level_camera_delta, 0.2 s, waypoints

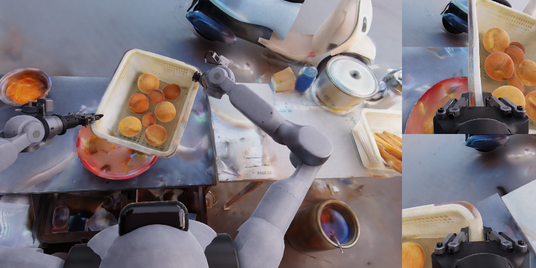R 115 846 750, -16 76 63, 92 34 -18, 24. L -270 890 555, 49 59 64, 87 -39 -31, 24. Camera 1096, 14 86 49, 99 -16 0

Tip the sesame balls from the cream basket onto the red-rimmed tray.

R472488503505498500476 L475506502506497499476
